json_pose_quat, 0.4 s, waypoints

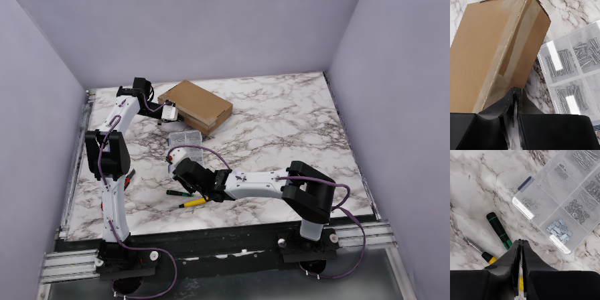R 235 98 99, 55 56 -62, 72 -69 2, 0. L 497 110 100, -3 -87 -49, -90 24 -37, 0. Camera -129 -25 949, 48 -3 -88, -9 -100 -2
{"right": {"position": [0.235, 0.098, 0.099], "rotation": [0.163, -0.827, -0.355, -0.405], "gripper": 0.000}, "left": {"position": [0.497, 0.110, 0.100], "rotation": [0.278, 0.452, -0.736, 0.420], "gripper": 0.000}}

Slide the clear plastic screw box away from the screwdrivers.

{"right": {"position": [0.248, 0.077, 0.093], "rotation": [0.119, -0.867, -0.279, -0.394]}, "left": {"position": [0.496, 0.141, 0.092], "rotation": [0.285, 0.491, -0.724, 0.391]}}
